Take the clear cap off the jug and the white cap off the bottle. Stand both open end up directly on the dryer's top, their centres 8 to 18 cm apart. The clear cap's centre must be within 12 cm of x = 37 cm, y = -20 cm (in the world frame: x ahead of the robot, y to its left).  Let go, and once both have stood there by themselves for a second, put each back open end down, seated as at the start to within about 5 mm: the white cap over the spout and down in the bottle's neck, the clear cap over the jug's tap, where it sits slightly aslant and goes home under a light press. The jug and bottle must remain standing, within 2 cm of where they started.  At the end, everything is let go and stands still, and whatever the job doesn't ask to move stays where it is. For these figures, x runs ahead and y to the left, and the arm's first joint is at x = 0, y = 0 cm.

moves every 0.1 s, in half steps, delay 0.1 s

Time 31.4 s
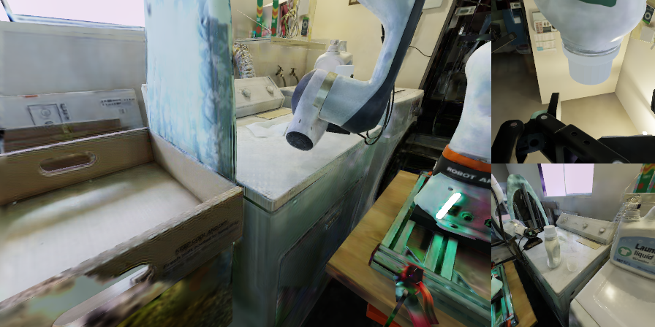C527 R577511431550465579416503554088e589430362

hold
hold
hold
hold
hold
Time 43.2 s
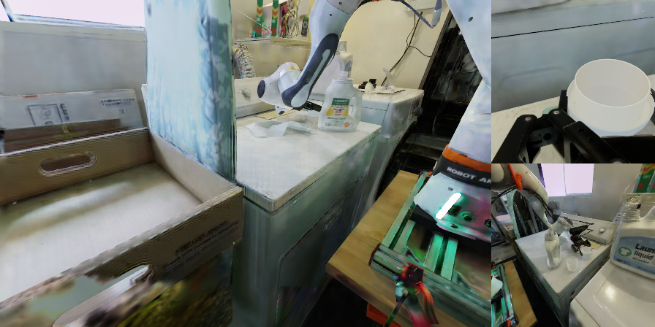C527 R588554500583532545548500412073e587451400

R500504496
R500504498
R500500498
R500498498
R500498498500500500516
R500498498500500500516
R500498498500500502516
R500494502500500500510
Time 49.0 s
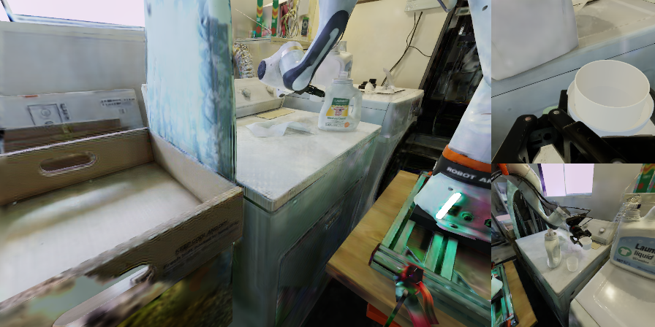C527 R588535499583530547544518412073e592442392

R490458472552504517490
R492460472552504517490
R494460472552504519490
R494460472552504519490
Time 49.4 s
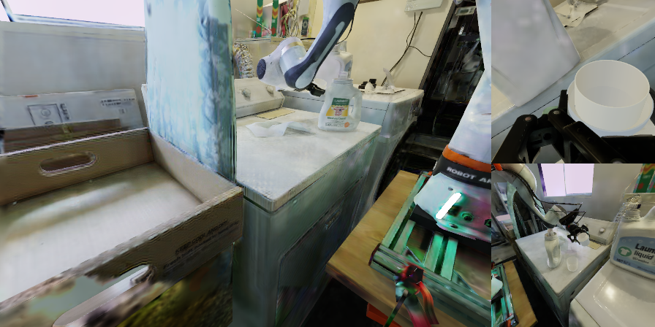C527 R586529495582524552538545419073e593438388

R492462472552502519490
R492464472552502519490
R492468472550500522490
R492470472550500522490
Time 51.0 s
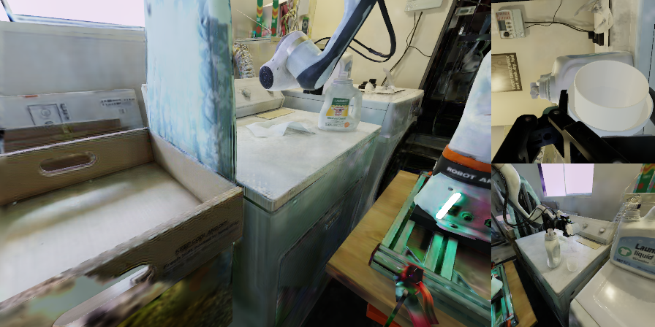C527 R581511478573500568492599508073e597430374

R494472470544490528490
R496472470544488528490
R496472470544488528490
R498472470544488528490
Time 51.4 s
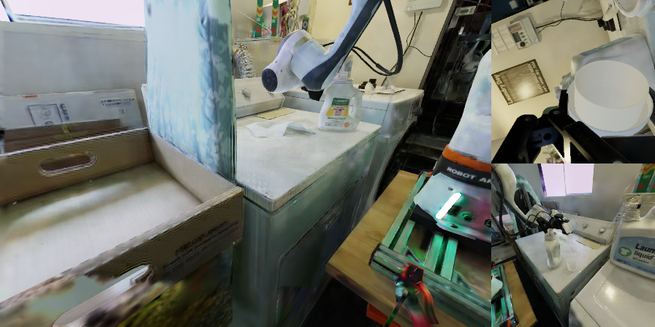C527 R581508474570494571477592531073e598428371

R498472470544486530490
R498472470542486530490
R500472468542484530490
R502472468540484530490
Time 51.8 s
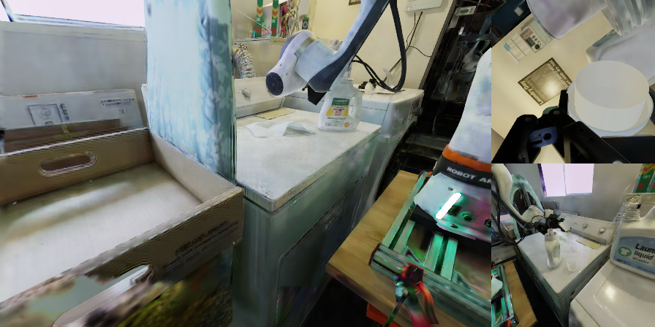C527 R581504470567489573462580547073e600427369

R504472468540484530490
R506470468540482530490
R506470468540482530490
R508470468538480530490
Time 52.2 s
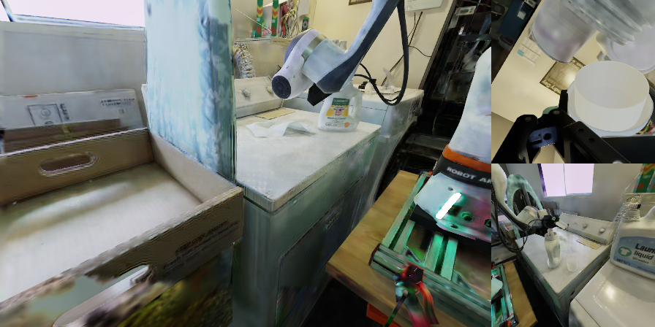C527 R582501465563482576446560559073e603425366

R510470466538480530490
R514470466538480532490
R518468466536480532490
R520468464536478532490
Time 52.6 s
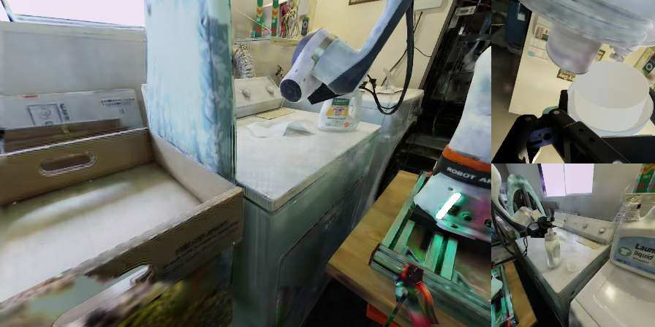C527 R584497460559476577431536563073e607423363

R522468462536478532490
R524472458534478530490
R522478460528480526490
R520482464522482520490
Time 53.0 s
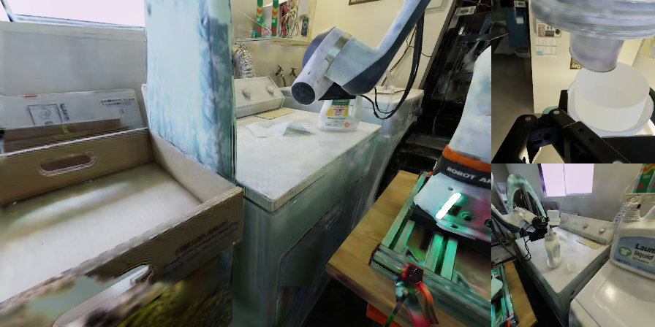C527 R588493455555470578421510560073e611422360

R512494474514488512490
R508504482506494506490
R502512488
R498514490
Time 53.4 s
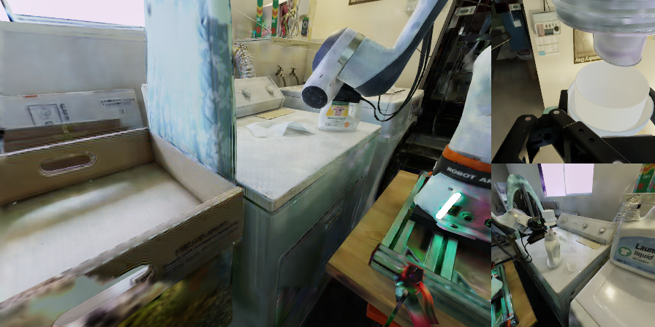C527 R591492451552468579416499555073e615421357

R498516490
R498518490
R498520490
R496518492
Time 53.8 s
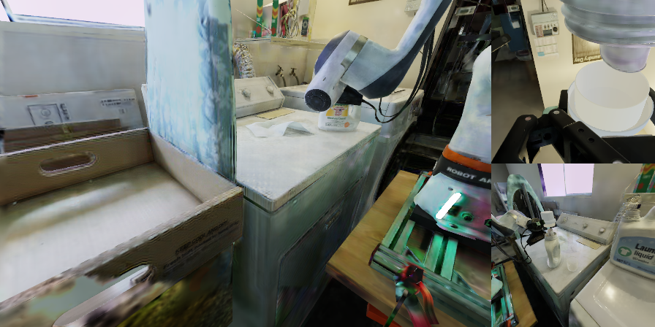C527 R592494450551468580416498554073e615421357

R494514494498506496490
R494512496498506498490
R494512496498506498490
R494510496498506498490
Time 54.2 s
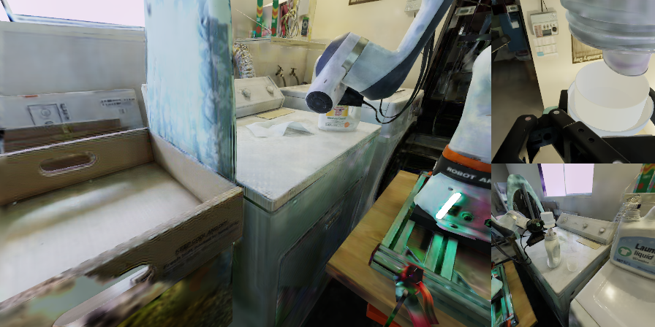C527 R592494450551467580415498553073e614421357

R494510496496506498490
R494508496498506498490
R494506500
R494502502
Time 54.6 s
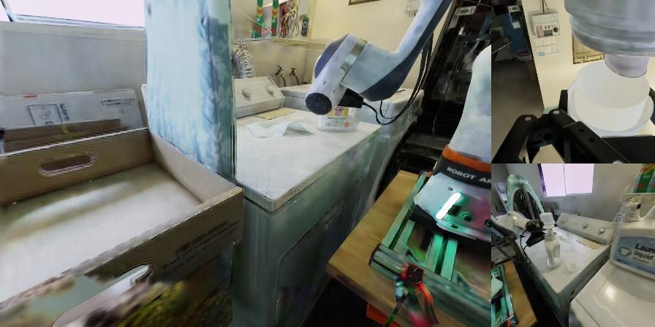C527 R592496449551468579416499554073e613421358

R498502504
R500500504
R502498502
hold
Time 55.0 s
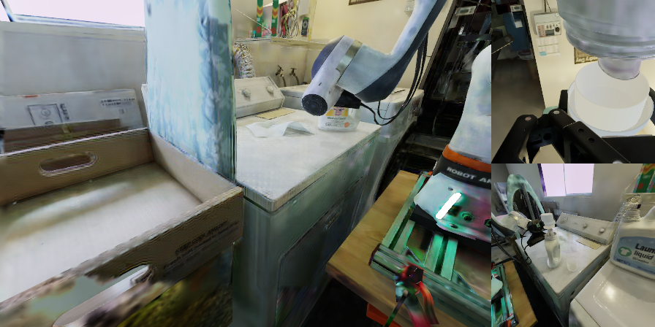C527 R591496449553468579417499555073e611422359

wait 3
R500516498
R498532496500500498490
R498546498
R496556498
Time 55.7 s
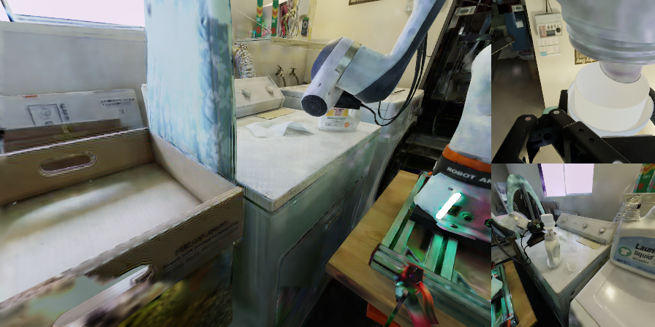C527 R591497449553468579417501556073e610422359

R496556500
R496552502
R496538502
R496532502
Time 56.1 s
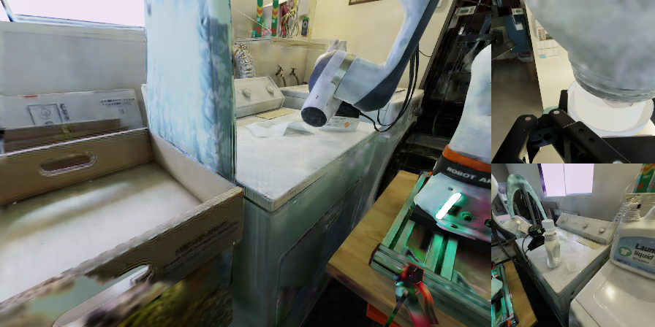C527 R591505449552468579417502556073e603424363

R498528502
R498526502
R500522502
R500522500
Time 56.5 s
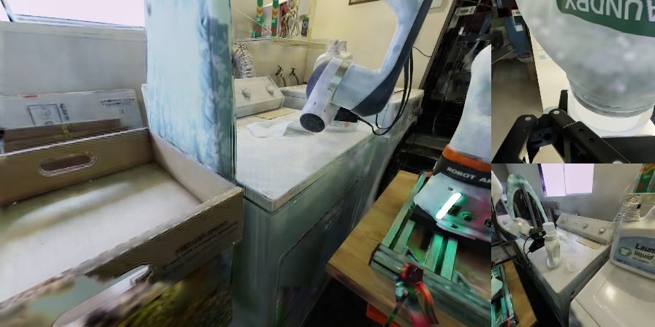C527 R591508449552468579417502556073e600426364

R502522500
R502524500
R502520502
R500516502
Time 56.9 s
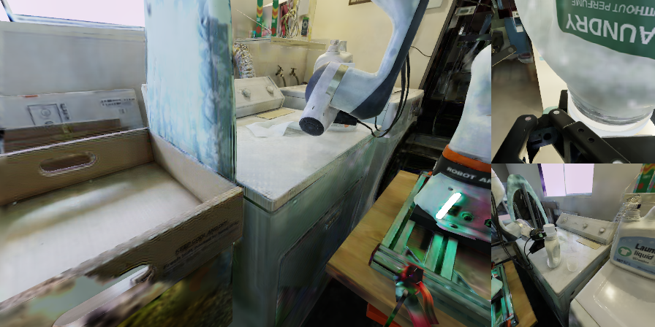C527 R591510449552467579417502556073e598427366

R500510502
R502510502
R502510502
R502510500
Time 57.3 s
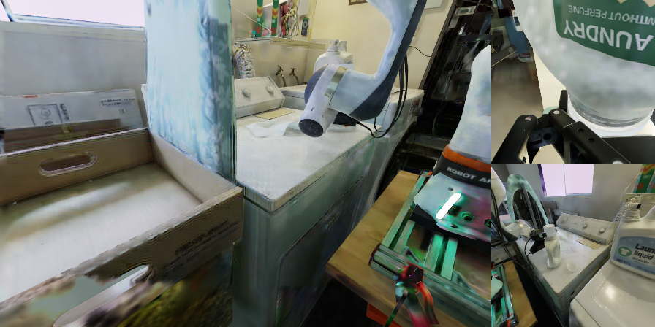C527 R591511449552467579417502556073e596428366

R502510500
R502510500
R502508500
R502508502
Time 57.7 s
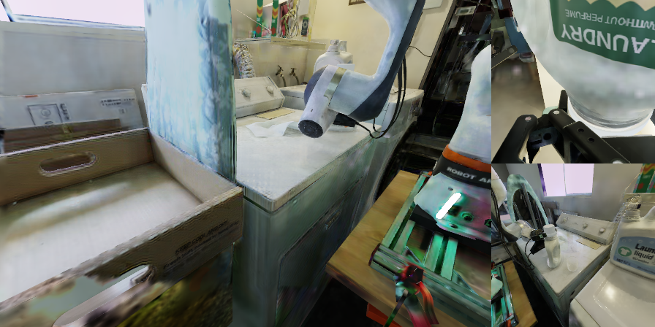C527 R591511449552466578417500555073e596428366

R502508502
R502508502
R502508502
R502508502
R502508502
R502508502
R502508502
R502508500498500500516
R502508500498500500516
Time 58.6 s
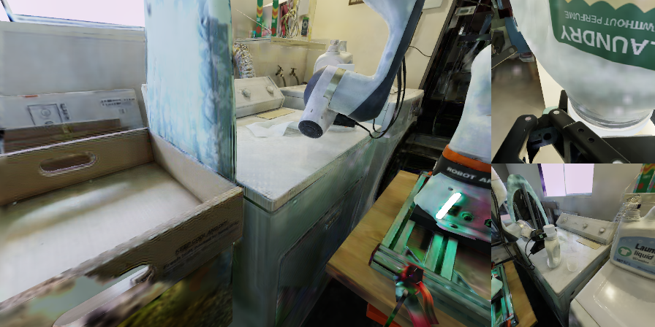C527 R591511449552466578417500555073e596428367

R502508500496500500516
R500500500498500500510
R498490500
R498484500
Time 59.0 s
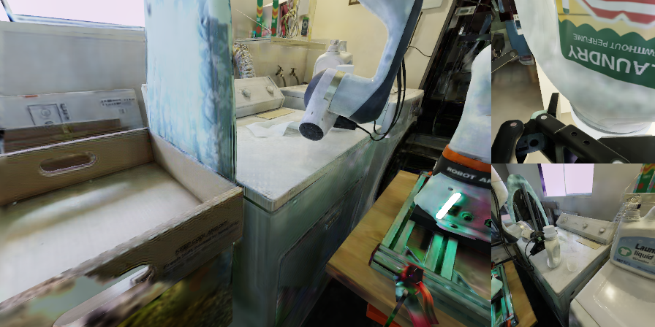C527 R591514449552468579417502556088e595429367

R496484500
R498484500
R500486500
R500488500
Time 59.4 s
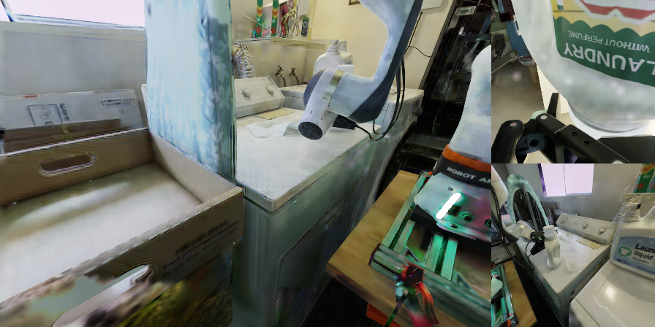C527 R591513449553468579417500556088e595428367

R500490500
R500494498
R486492474
R470488452
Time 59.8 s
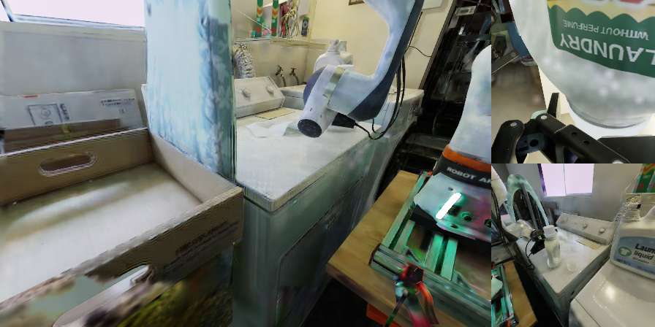C527 R590512449553468579417500556088e596428366

R457480430
R445472421
R455474436
R470466476486510490500
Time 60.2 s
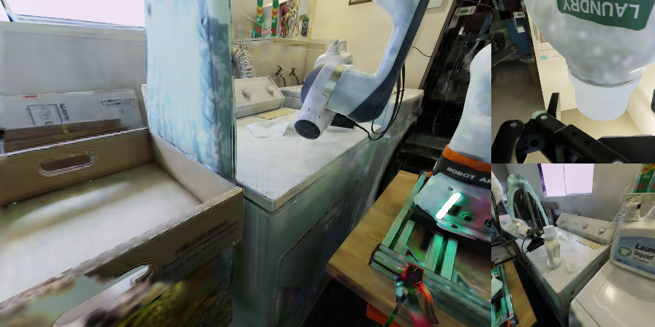C527 R585510440552468579416500555088e596427363

R484458512474522484500
R496454534464530482500
R504458546458532482500
R511470552454532484500
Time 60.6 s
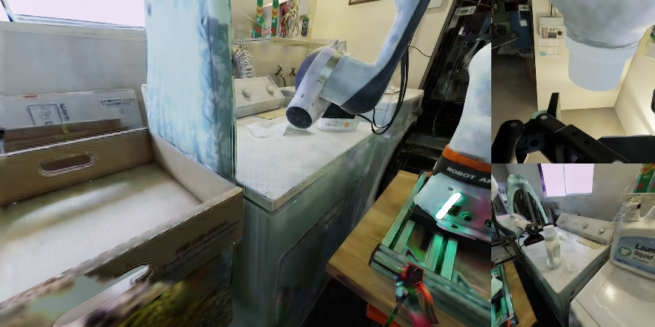C527 R582502441557473577424517563088e602425360

R511476554452530484500
R511482552452528484500
R508486550450528484500
R506490546450528484500
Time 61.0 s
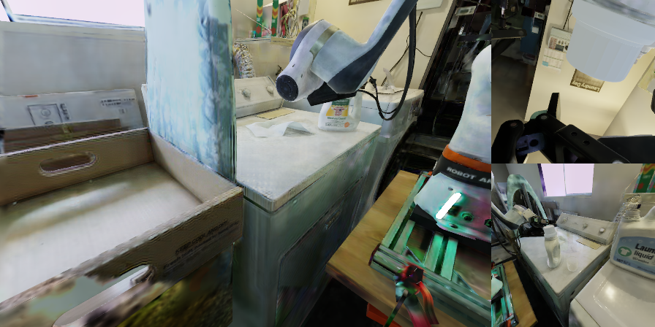C527 R584497448566482573435535567088e608423359

R506492546448526485500
R504496546448524485500
R504498546446524487500
R506502546446524487500
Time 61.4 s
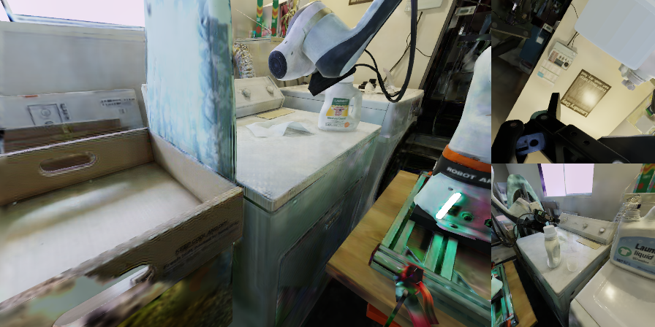C527 R586493454574492567448557563088e611422360

R506504548446524489500
R506508548446522489500
R504512550446520489500
R502520550446520489500
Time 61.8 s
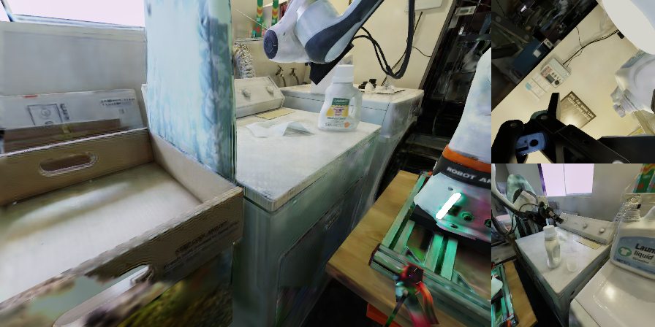C527 R589490460581504558461578549088e611422362

R502528550444520489500
R502536550444520489500
R500540550444518489500
R500546546446518491500
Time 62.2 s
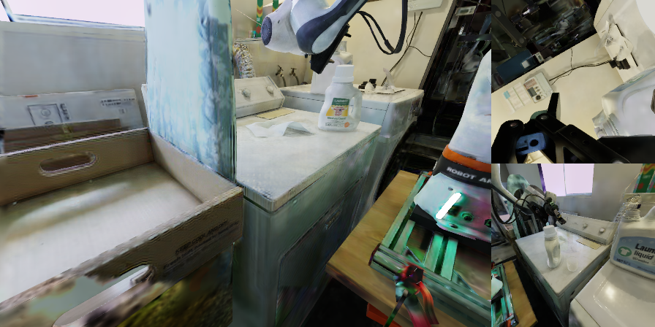C527 R591491465586513549469590531088e610423364

R500550544446516491500
R500554540444516493500
R500556538444516493500
R500556534444514495500
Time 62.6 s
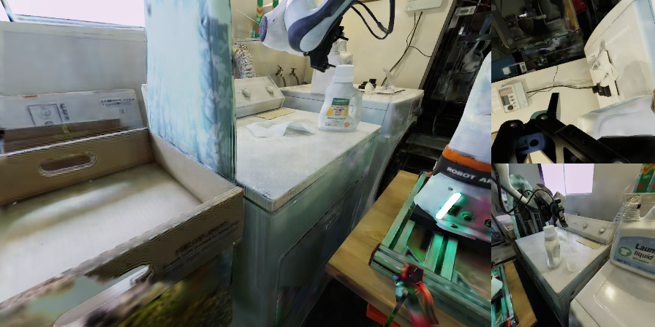C527 R594495469590520538475597507088e606425370

R500558532444514495500
R500560528444512497500
R500560526444512497500
R500560524446512497500
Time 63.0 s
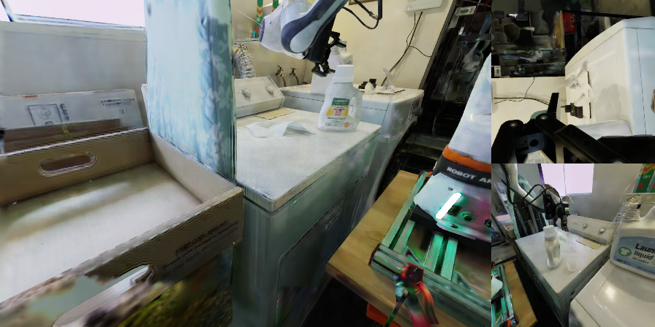C527 R596501472593527526478595480088e602428375

R500560522446512497500
R500560520446512499500
R502560518444514499500
R502558516444514499500
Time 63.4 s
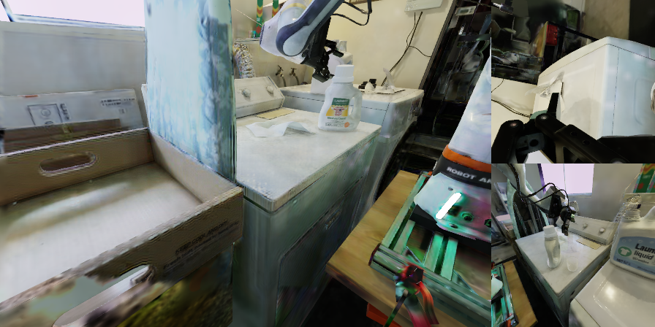C527 R597508474593533514477586454088e599432381

R504558514444514497500
R502558512446512499500
R502560512446512499500
R502560512444512501500
